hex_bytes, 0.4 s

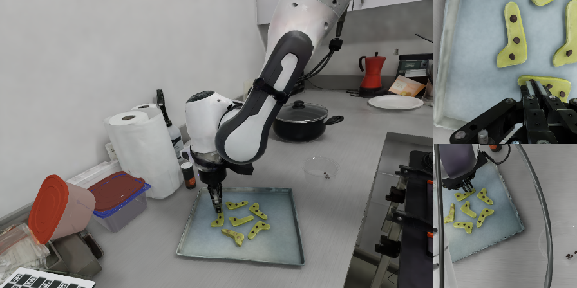R -56 463 492, 0 100 0, 9 0 -100, 6. Camera 488, -6 45 89, 99 13 0

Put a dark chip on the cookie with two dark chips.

801805801800800800FFD
